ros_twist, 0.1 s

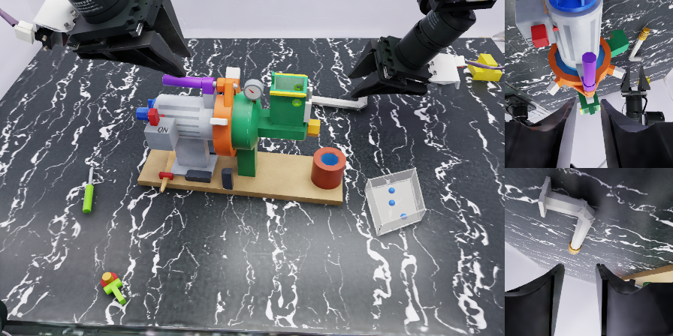R 482 -163 68, 25 36 -90, -95 -7 -29, 37. L 309 122 222, 22 -27 -94, 96 -9 25, 28. Camera -104 -8 483, 67 5 -74, 6 -100 -2

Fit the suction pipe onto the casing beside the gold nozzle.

right_twist: {linear: {x: 0.009, y: 0.001, z: -0.025}, angular: {x: -0.07, y: 0.19, z: -0.23}}
right_gripper: {position: 0.037}
left_twist: {linear: {x: 0.000, y: 0.000, z: 0.000}, angular: {x: 0.00, y: 0.00, z: 0.00}}
left_gripper: {position: 0.028}
